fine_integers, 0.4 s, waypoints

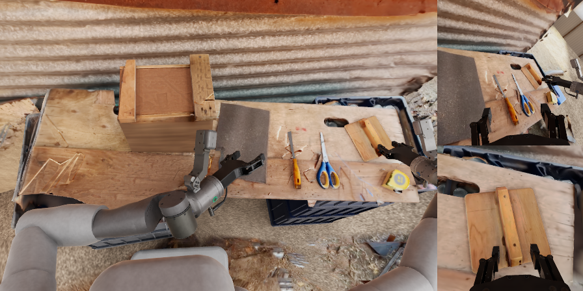R 471 -718 60, 71 1 -70, 16 -98 15, 45. L 380 -185 208, 63 -71 -31, -37 -63 68, 72. Camera 118 -10 889, 39 -13 -91, -6 -99 12
47056,-71775,6048,28127,3091,11831,4477,38029,-18532,20836,20189,-468,9897,7240

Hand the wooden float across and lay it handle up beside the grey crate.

48207,-71762,3861,28115,3086,11846,4024,38048,-18516,20817,20195,-460,9921,7240
